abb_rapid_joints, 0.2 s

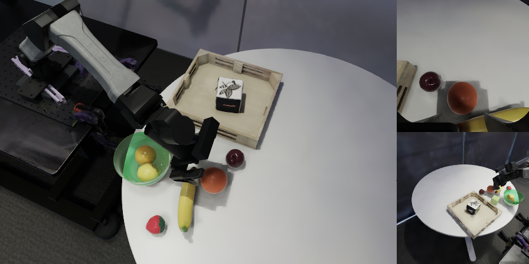R joints -14 139 107 -16 -14 -14, 582 -111 79, 70 8 -71, 11 -99 0, 74. Camera 708 -401 770, -21 48 -85, 92 40 0
MoveAbsJ [-13.8,138.6,107.2,-15.7,-13.9,-14.2], vmax, fine, tool0;
g_MoveTo 74.0;

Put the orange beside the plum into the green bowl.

MoveAbsJ [-13.2,138.0,107.1,-15.3,-12.8,-13.4], vmax, fine, tool0;
